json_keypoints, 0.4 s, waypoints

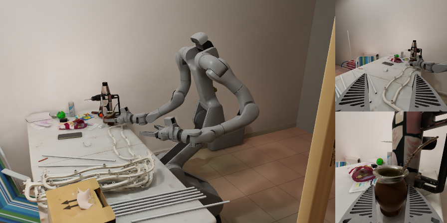R 348 -622 60, 64 -74 -20, -76 -66 0, 85. L 203 99 242, 55 -82 -14, -83 -56 0, 119. Base. Camera 580 1659 941, -28 -90 -34, -95 30 0
{"right": {"points": [271.1, -533.6, 84.3, 387.8, -587.9, 60.0, 308.3, -656.9, 60.3]}, "left": {"points": [137.0, 197.6, 258.4, 145.2, 60.2, 241.4, 260.9, 137.6, 241.8]}, "base": [0.0, 0.0, 0.000]}

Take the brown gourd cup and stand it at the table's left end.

{"right": {"points": [270.5, -507.6, 138.2, 384.8, -563.5, 112.4, 310.1, -628.6, 112.6]}, "left": {"points": [137.1, 196.9, 258.0, 145.5, 59.5, 241.0, 261.1, 137.0, 241.2]}, "base": [-0.7, -0.2, 0.000]}
